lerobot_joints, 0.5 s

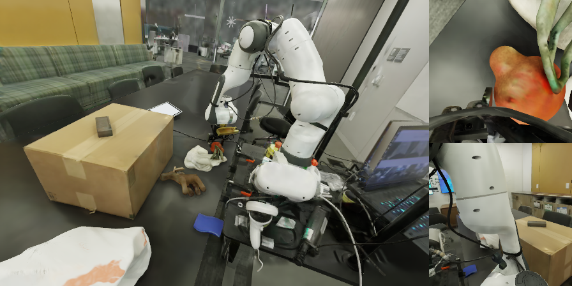R joints -32 47 -3 -128 21 175 -8, 373 -308 43, 0 0 -100, 73 68 -1, 87. Camera 205 647 678, 16 -83 -53, -95 -28 16
{"j1.pos": -32.2, "j2.pos": 46.6, "j3.pos": -3.0, "j4.pos": -128.2, "j5.pos": 20.9, "j6.pos": 175.1, "j7.pos": -8.4, "grip.pos": 100}

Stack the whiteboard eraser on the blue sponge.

{"j1.pos": -19.5, "j2.pos": 25.3, "j3.pos": -12.3, "j4.pos": -139.8, "j5.pos": 18.4, "j6.pos": 166.9, "j7.pos": -2.5, "grip.pos": 100}
